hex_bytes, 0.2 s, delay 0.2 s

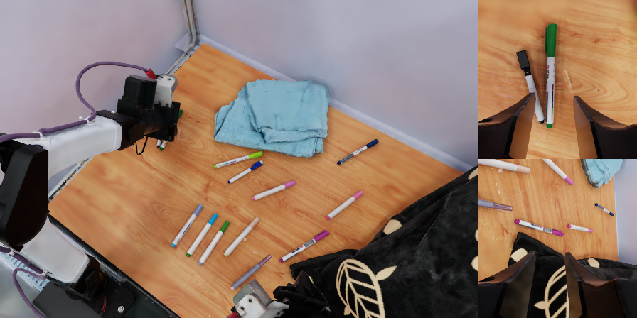R 100 609 37, -14 54 83, 54 -66 51, 33. L -200 723 438, 19 76 62, 95 1 -31, 46. Camera 772, -1 90 43, 100 1 0

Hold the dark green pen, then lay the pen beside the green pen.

800800800800800800A3D8087FA8008088037FF7A3
